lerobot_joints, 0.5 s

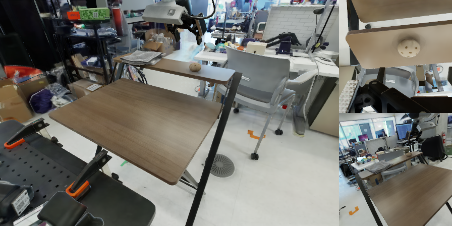R joints 5 42 -13 -91 20 162 -14, 814 -96 259, 50 -5 -87, 11 99 0, 88. Camera 229 -383 393, 69 45 -57, 53 -85 -2
{"j1.pos": 5.0, "j2.pos": 41.7, "j3.pos": -13.1, "j4.pos": -91.1, "j5.pos": 20.1, "j6.pos": 161.6, "j7.pos": -14.0, "grip.pos": 99}

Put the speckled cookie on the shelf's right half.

{"done": true}
